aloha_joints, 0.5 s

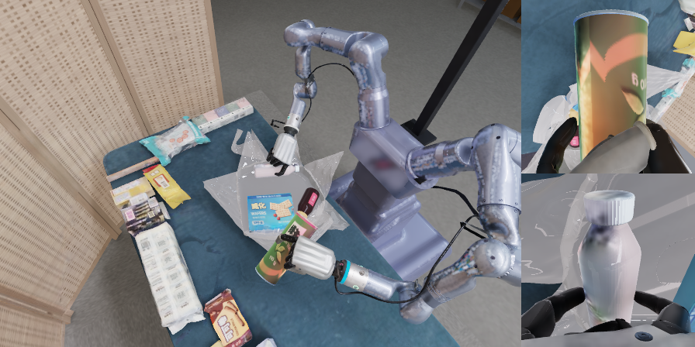R joints 17 -72 0 -97 -109 57 -44, 287 -238 64, 24 -11 -96, 40 92 0, 48, tips -16 95 120, -36 136 139, -36 84 91, -54 79 83, -68 78 71. L joints -49 -81 -3 -63 103 74 -16, 451 110 203, 0 -68 -73, 53 -62 58, 68, tips 19 87 129, 32 145 143, 30 73 86, 44 80 72, 60 82 59. Camera 666 343 1007, -27 -51 -82, -88 48 0
[-0.854, -1.411, -0.060, -1.106, 1.802, 1.288, -0.272, 0.70, 0.019, 0.087, 0.129, 0.032, 0.145, 0.143, 0.030, 0.073, 0.086, 0.044, 0.080, 0.072, 0.060, 0.082, 0.059, 0.288, -1.263, -0.003, -1.685, -1.902, 0.989, -0.776, 0.51, -0.016, 0.095, 0.120, -0.036, 0.136, 0.139, -0.036, 0.084, 0.091, -0.054, 0.079, 0.083, -0.068, 0.078, 0.071]

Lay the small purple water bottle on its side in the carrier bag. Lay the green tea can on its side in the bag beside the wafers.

[-0.854, -1.411, -0.060, -1.106, 1.802, 1.288, -0.272, 0.24, 0.019, 0.087, 0.129, 0.032, 0.145, 0.143, 0.030, 0.073, 0.086, 0.044, 0.080, 0.072, 0.060, 0.082, 0.059, 0.284, -1.342, -0.012, -1.578, -1.916, 1.005, -0.751, 0.00, -0.016, 0.095, 0.121, -0.036, 0.136, 0.139, -0.036, 0.084, 0.091, -0.054, 0.079, 0.083, -0.068, 0.078, 0.071]
